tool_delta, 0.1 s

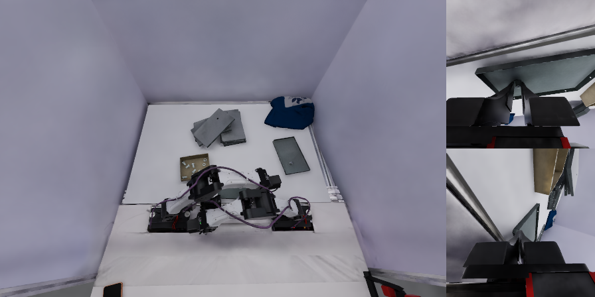R -29 948 252, -3 55 83, 10 -83 55, 0. L 150 947 291, -6 100 0, -98 -6 17, 17. Camera 969, 0 87 50, 100 0 0

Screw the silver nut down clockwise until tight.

R500500500 L500501498500500501520
